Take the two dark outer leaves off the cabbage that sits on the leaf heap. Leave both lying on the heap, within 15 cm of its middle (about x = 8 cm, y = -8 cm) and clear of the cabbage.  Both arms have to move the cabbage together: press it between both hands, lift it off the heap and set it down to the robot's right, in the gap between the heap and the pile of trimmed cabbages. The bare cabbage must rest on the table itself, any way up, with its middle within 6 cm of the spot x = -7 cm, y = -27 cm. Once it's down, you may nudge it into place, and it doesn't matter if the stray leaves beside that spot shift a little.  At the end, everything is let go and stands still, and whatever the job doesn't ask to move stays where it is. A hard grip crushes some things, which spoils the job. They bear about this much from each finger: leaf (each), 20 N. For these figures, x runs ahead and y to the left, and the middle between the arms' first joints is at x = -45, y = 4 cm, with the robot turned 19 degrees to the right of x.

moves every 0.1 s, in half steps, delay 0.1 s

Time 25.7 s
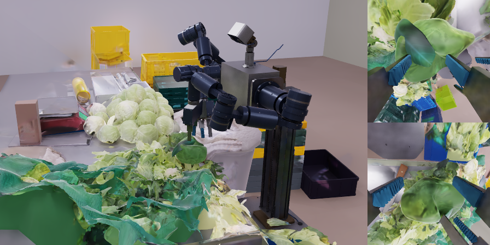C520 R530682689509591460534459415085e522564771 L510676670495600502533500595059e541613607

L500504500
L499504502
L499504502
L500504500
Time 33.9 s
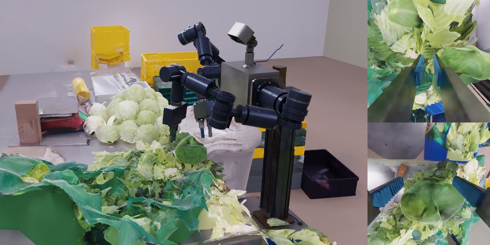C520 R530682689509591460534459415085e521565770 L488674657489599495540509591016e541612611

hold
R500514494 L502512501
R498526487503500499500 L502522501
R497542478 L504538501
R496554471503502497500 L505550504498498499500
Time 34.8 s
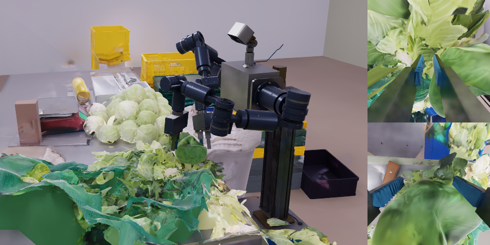C520 R528695681511592461532460414085e518575760 L491687659490599495540509591016e540619609

R486502491e478512501 L518510509
R489500494 L518506509
R489498494 L516504508
R489496494 L516504508
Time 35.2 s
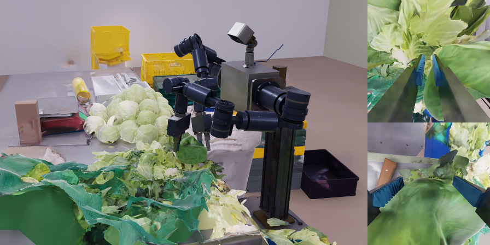C520 R527696680512592463533461414085e516578760 L492687659488599494539510591013e540620608

R492488497 L513496507
R495480496 L513488507
R493464495 L511468506
R491448495 L507450505
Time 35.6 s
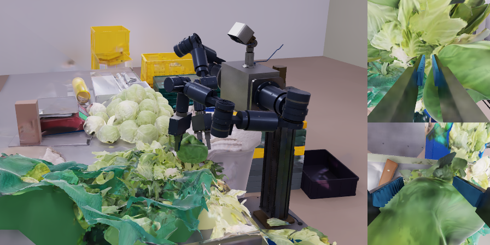C520 R528693680512592464534462414085e515576761 L493685659488599494539511592012e540618608

R489452496 L505454504
R489462496 L505464504
R491478495 L505482504
R491492495 L506496502
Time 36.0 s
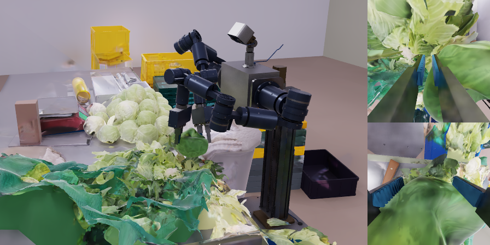C520 R528686680513592464534462414085e515573764 L493677660488599494539511591012e541614609

R491496495 L506500502
R491496495 L506500502
R491498497 L507500505
R491498497 L507500505
R493496495 L506500502
R491496495 L506500502
R493498495e490504503 L506500502
R493498495 L505502504
R491498497 L507500505
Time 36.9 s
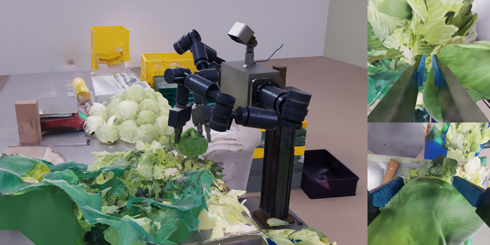C520 R528685680512592464534462414085e514573765 L493677660488599494539511591012e541614609

R491498497 L508500503
R491496495 L506500502
R491496495 L506500502
R482492508503494503500 L502494507504492501500
R472488520506486506500 L499488510505484504500
R452482538510474512500 L492482516508470507500
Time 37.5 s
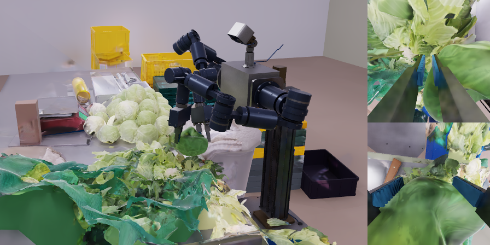C520 R526684683513594467540465416085e511573767 L493676660486599495533510594012e541613609

R439476551514464515500 L488478521511460510500
R421476565519454519500 L485482531515450512500
R411478577523446525500 L483486541519442513500
R403484580525444526500e487496519 L484496552520442516500
